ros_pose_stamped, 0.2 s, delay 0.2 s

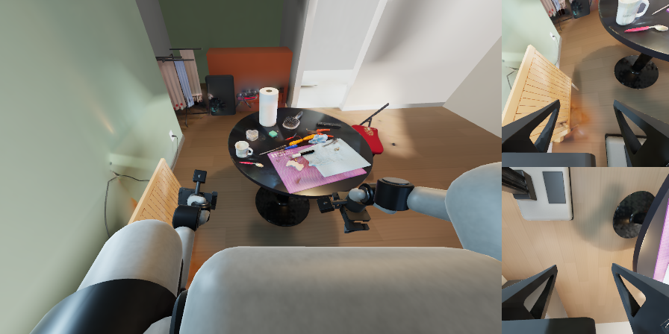R 348 -257 115, 0 0 -100, 100 1 0, 89. L 457 269 105, 76 14 -64, 0 -98 -21, 89. Base. Camera 62 61 668, 70 1 -72, 1 -100 -1
right_pose: {position: {x: 0.3479, y: -0.2568, z: 0.1151}, orientation: {x: 0.705, y: 0.709, z: -0.002, w: 0.000}}
right_gripper: {position: 0.0889}
left_pose: {position: {x: 0.4574, y: 0.2692, z: 0.1047}, orientation: {x: -0.904, y: 0.046, z: -0.413, w: 0.098}}
left_gripper: {position: 0.0894}
base: {forward: 0.0000, left: 0.0000, turn_left: 0.000}

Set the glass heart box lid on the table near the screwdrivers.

right_pose: {position: {x: 0.3480, y: -0.2569, z: 0.1150}, orientation: {x: 0.705, y: 0.709, z: -0.002, w: 0.000}}
left_pose: {position: {x: 0.4574, y: 0.2691, z: 0.1048}, orientation: {x: -0.904, y: 0.046, z: -0.413, w: 0.098}}
left_gripper: {position: 0.0891}
base: {forward: 0.0175, left: 0.0098, turn_left: -0.007}
